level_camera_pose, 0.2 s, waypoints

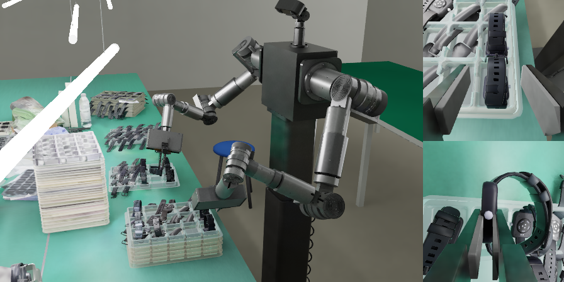R -220 812 1900, -12 89 -44, -95 -23 -20, 6. L -2 735 1371, -21 70 68, 97 4 26, 39. Camera 903, 0 34 94, 100 0 0
R445703725488589456405477480006 L499684593479570568597504526039

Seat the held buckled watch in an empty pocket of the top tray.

R445701715471588463413460473000 L499684593478571567596505527038
